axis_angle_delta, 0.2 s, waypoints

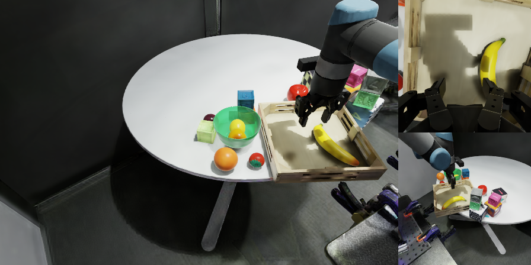R 450 77 117, -1 0 -100, -29 -96 0, 56. Camera 142 553 587, 65 -26 -71, -44 -89 -8

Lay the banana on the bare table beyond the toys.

position: -3.2 -5.0 -1.0; rotation: -0.03 -0.07 1.00 6.8
